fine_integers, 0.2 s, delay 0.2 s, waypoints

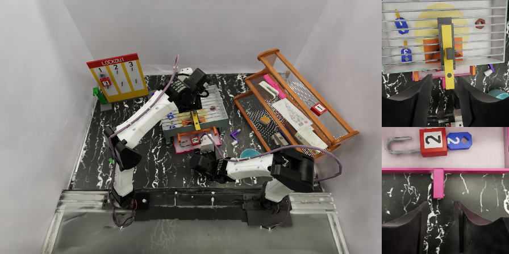R 196 -36 44, 80 18 -57, 22 -98 0, 37. L 324 21 268, 63 0 -78, 16 -98 12, 36. Camera -192 2 962, 51 2 -86, 1 -100 -2
19595,-3572,4425,-26813,-2909,-13958,3672,32395,2149,26796,28879,2985,10190,3632

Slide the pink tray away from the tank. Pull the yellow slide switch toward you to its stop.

20280,-3044,4933,-26436,-2885,-14883,3592,32289,1213,24710,29803,3277,10727,3632
